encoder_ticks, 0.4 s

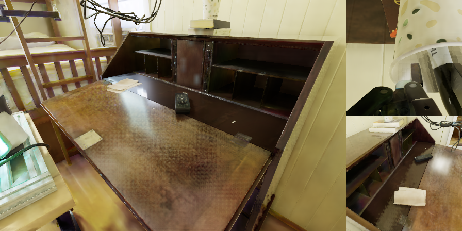R joints -10 21 -3 -78 18 138 -27, 808 -156 413, 62 4 -78, -8 100 -1, 31. Camera 88 -655 286, 61 63 -48, 72 -70 0
1929,2292,2009,1157,2257,3614,1744,31

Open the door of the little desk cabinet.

1932,2144,1994,1011,2246,3602,1754,30
